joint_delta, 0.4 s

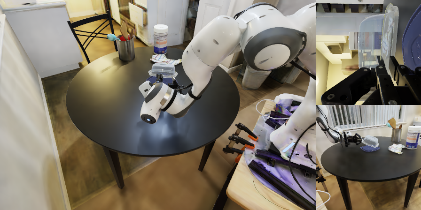R joints 34 53 -10 -96 -85 98 60, 675 32 97, 46 -89 -3, -2 2 -100, 14. Camera 208 678 631, 43 -58 -69, -79 -61 2

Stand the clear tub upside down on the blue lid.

R488525509524503512504486
